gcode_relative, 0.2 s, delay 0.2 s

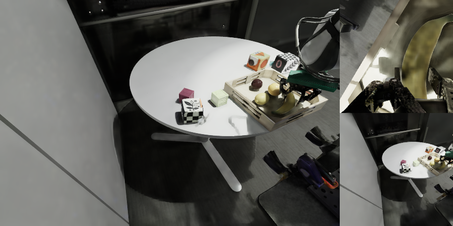R 424 -129 29, 0 0 -100, 86 51 1, 47. Camera 141 525 527, 66 -25 -71, -41 -91 -7

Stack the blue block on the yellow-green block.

G91 G1 X0.0 Y0.1 Z33.9 A0.1 B0.2 C0.0 S86.5
